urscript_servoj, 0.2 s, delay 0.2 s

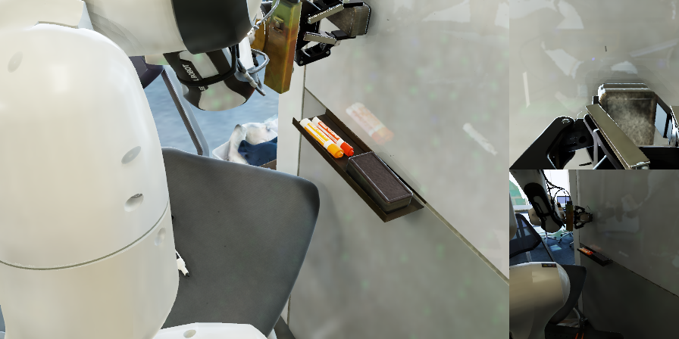R joints 33 9 -17 -122 -103 114 44, 682 -17 363, 67 -73 -9, -5 7 -100, 51. Camera -151 -167 765, 70 27 -66, 36 -93 0
servoj([0.5753, 0.1597, -0.3019, -2.1237, -1.7950, 1.9964, 0.7633])
rq_move(107)

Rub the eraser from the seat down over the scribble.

servoj([0.5569, -0.0164, -0.2840, -2.1989, -1.4375, 2.1430, 0.5622])
rq_move(223)
